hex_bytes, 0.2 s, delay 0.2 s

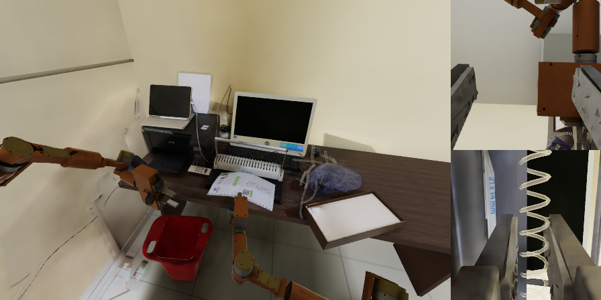R 61 594 531, 5 0 100, 1 -100 0, 9. L -169 501 437, 86 -4 -51, 3 100 -3, 39. Base. Camera 684, 0 57 82, 100 -1 0

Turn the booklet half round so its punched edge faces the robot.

7FF6F78327FB80D801FFF8008008007FB7FD7F887D800800800
